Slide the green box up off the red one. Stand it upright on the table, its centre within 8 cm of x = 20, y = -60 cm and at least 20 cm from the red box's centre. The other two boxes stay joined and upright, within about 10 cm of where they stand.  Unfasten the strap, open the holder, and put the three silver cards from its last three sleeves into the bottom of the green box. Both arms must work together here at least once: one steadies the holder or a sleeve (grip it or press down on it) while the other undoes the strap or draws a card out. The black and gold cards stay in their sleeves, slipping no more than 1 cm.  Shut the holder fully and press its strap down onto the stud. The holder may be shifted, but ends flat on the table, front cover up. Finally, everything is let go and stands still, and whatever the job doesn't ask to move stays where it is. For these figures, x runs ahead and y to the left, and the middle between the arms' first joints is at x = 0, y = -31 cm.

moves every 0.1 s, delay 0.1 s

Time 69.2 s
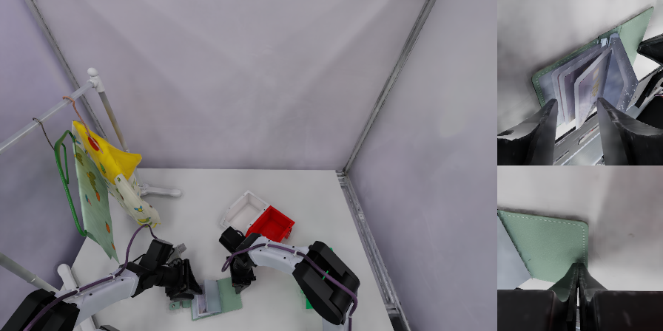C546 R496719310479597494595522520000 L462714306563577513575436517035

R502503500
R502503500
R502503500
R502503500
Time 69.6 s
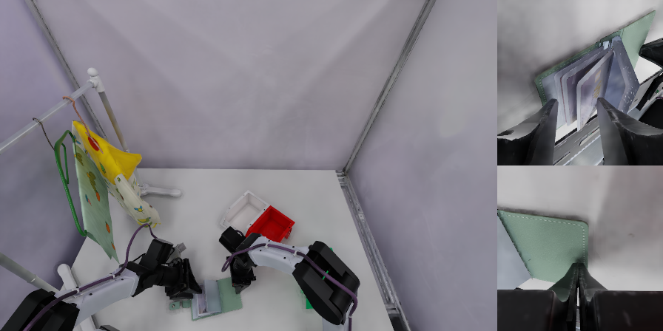C546 R496719310479597494595522520000 L462714307562577513575437518035

R502503500
R502503500 L503499501499501504505
R502503500 L505497502498502509505
R502503500 L506497503497503513508
R502503500 L503500502496502517505
R502503500 L499505499494500520500
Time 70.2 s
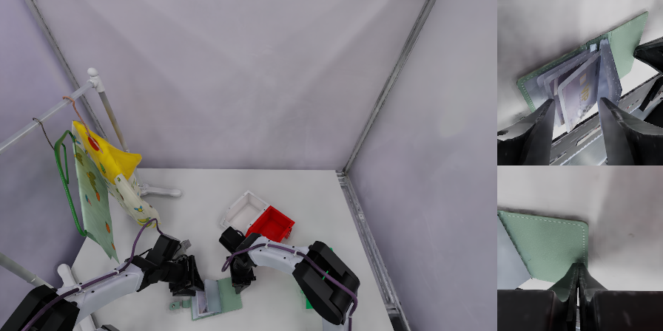C546 R496719310479597494595522520000 L466712308556582511581443514043

R502503500 L497508497494498521500
R502503500 L495508497495498516500
R502503500 L493507497497497510500
R502503500 L493505497498497506500
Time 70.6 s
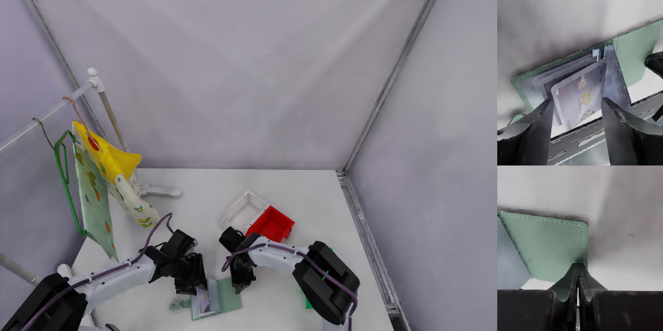C546 R496719310479597494595522520000 L466713308542590507589457516043

R502503500 L494504498498498504500
R502503500 L496503498
R502503500 L497502499
R502503500 L498502499
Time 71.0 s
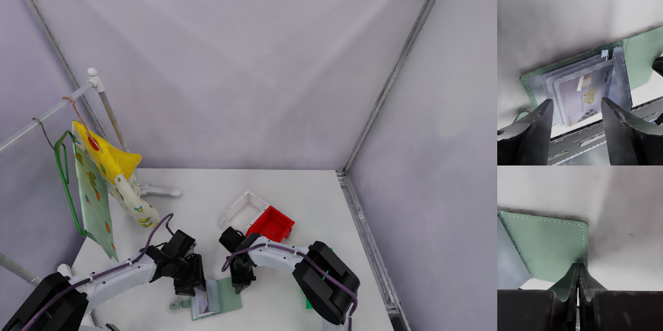C546 R496719310479597494595522520000 L465714308540591507590459517043

R502503500
R502503500
R502503500
R502503500
R502503500
R502503500 L500501501
R502503500 L500502501
R502503500 L500504501
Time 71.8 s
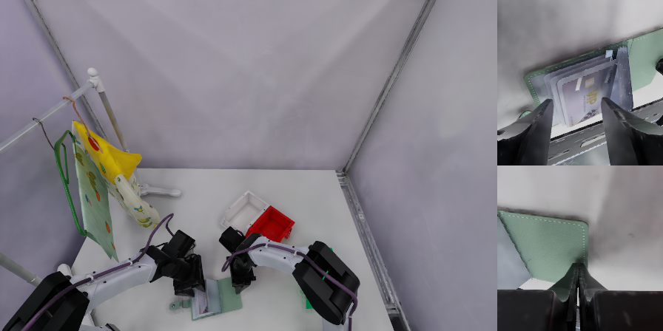C546 R496719310479597494595522520000 L465714307539592506590461518043

R502503500 L501505501
R502503500 L501505501
R502503500 L502505502
R502503500 L502504502
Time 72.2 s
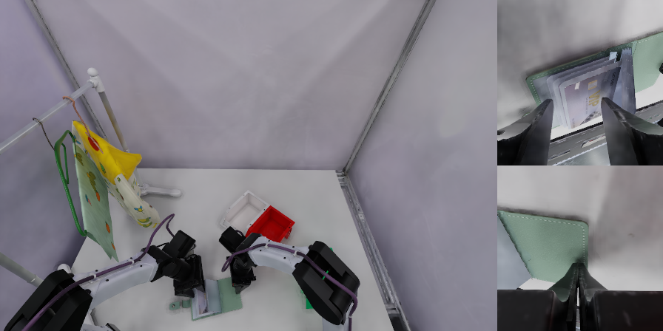C546 R496719310479597494595522520000 L465715307538592505590461518043

R502503500 L501504501
R502503500 L501503501
R502503500 L501503501
R502503500 L501503500
R502503500 L501503500
R502503500 L501503500
R502503500 L501503500
R502503500 L502502501
R502503500 L504501501
R502503500 L505501502
R502503500 L506500502
R502503500 L507498502
R502503500 L507497502
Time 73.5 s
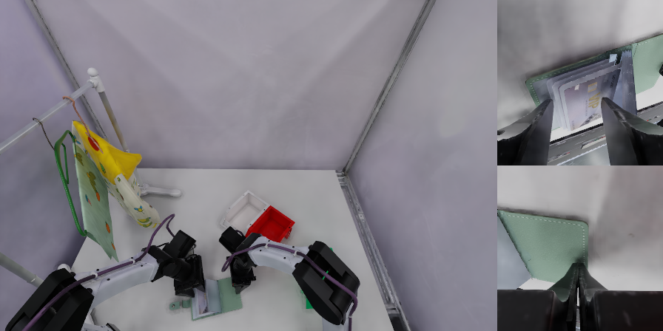C546 R496719310479597494595522520000 L465715308538592505590461518043

R502503500 L507495502
R502503500 L508493502
R502503500 L508493502
R502503500 L508493502
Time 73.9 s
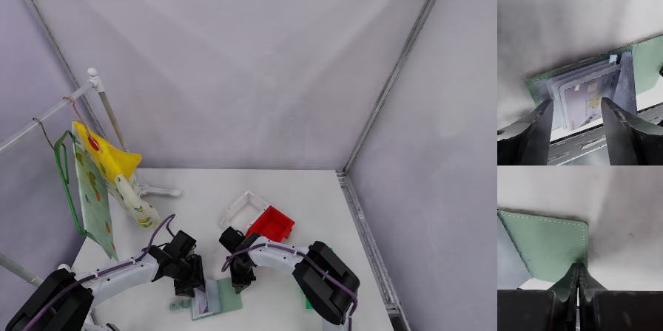C546 R496719310479597494595522520000 L465715308537593506591462519043

R502503500 L508493502
R502503500 L508493502501500497500
R502503500 L508493502501500497500
R502503500 L508493502501501497500
R502503500 L508493502502501497500
R502503500 L508493502502501497500
R502503500 L508491502502501495500
R502503500 L509490502502501493500
R502503500 L509488502503501491500
R502503500 L510486502503501490500
R502503500 L508488502502501491500
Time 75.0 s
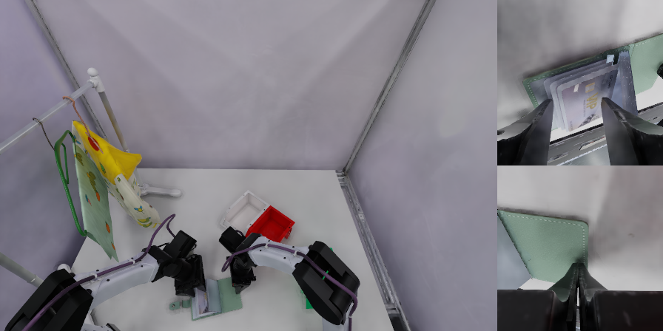C546 R496719310479597494595522520000 L465715308539592507590460518044

R502503500 L508488502501501492500
R502503500 L509489501501501492500
R502503500 L509489501501501492500
R502503500 L509489501501501492500
R502503500 L509489501501501492500
R502503500 L509490501501501492500
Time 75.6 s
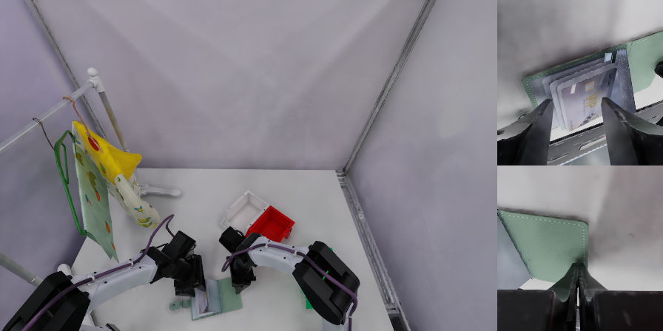C546 R496719310479597494595522520000 L465714308540591507589459518044

R502503500 L508492501501501493500
R502503500 L508494501501502495500
R502503500 L507495502501501496500
R502503500 L507496501501501497500
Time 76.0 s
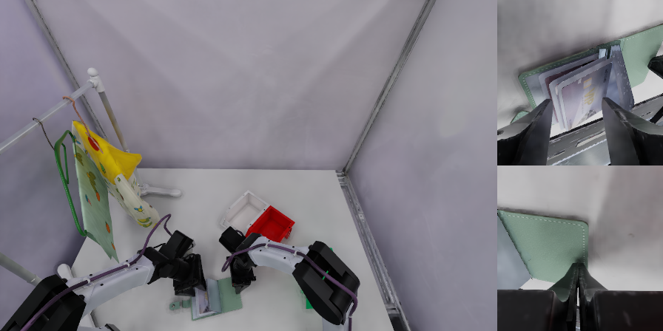C546 R496719310479597494595522520000 L466713308543590508588457519044

R502503500 L507496502501501497500
R502503500 L507494502501501494500
R502503500 L508491502502501491500
R502503500 L509488502503501488500
R502503500 L510486502503502486500
R502503500 L512484501504502483500
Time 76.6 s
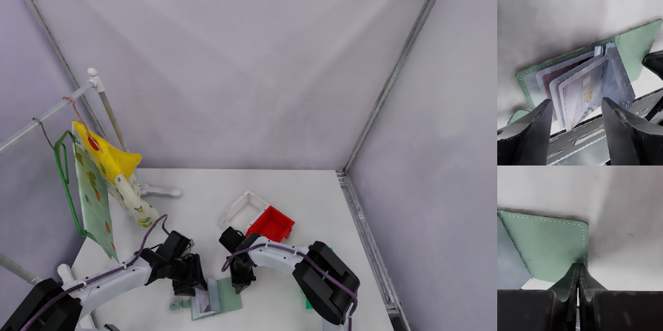C546 R496719310479597494595522520000 L466711308549587509585451519045

R502503500 L513484501504502480500
R502503500 L516483499505502477493
R502503500 L518483498505503474493
R502503500 L521484497505503474492
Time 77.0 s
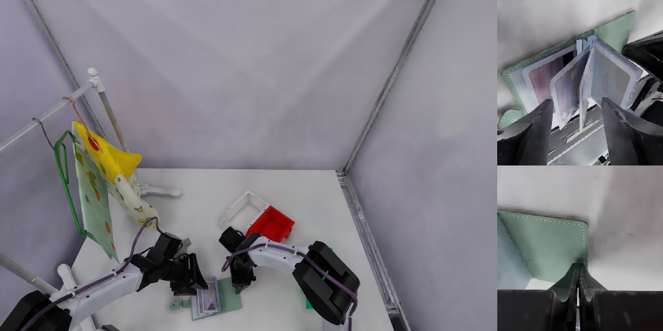C546 R496719310479597494595522520000 L467708308562577514575437517040

R502503500 L524484497504504474495
R501503500 L526483497503504476500
R501503499 L523486497503504479495
R500503500 L518494496502502483500
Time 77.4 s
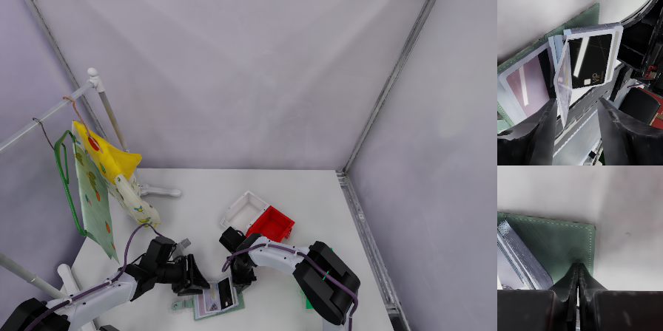C546 R496719310479598494596521520000 L473702308580558516557419511035

R500503500 L512503495500500488500
R500503499 L509507495498499492500
R500503499 L506510497497499497500
R500503500 L502512497497498501500
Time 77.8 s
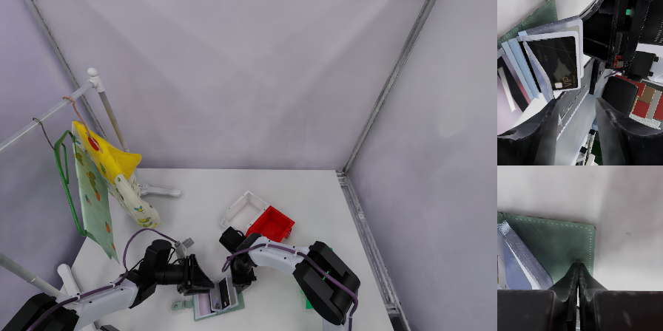C546 R496719310479598494596521520000 L476700307588544516544410507033

R500503500 L499513498496497504500
R500503500 L497515498496497505500
R500503500 L497516498495497506500
R500503500 L497516498495497506500
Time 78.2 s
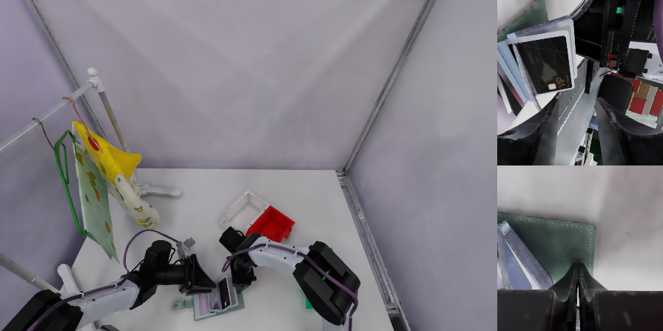C546 R496719310479598494596521520000 L477699307589542516542409506033

R500503500 L497516498495497506500
R500503499 L496514500496497506500
R500503500 L496510501498497505500
R500503500 L497507501499497503500
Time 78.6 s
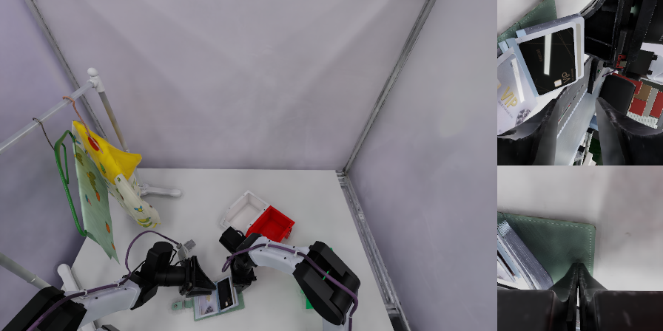C546 R496719310479598494596521520000 L477703306587546516545411510033

R500503500 L498504501
R500503499
R500503500
R500503500 L501498501
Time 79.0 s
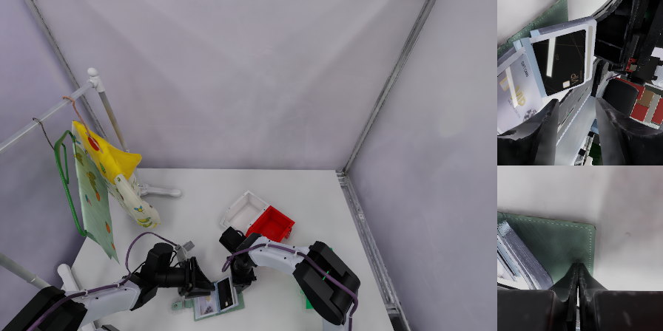C546 R496719310479598494596521520000 L476704306586548517547412511033

R500503500 L501498500
R500503500 L501498500
R500503499 L501498500
R500503500 L501498500
